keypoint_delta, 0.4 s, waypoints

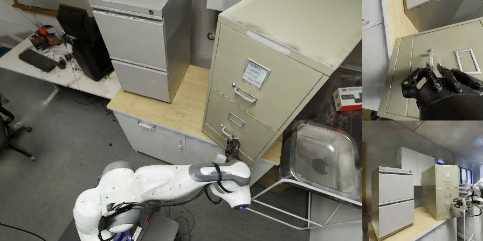R 236 886 477, 6 21 98, 20 -96 19, 36. Camera 1109, -1 83 55, 100 1 0

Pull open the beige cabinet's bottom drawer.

R506503519499506498500497500
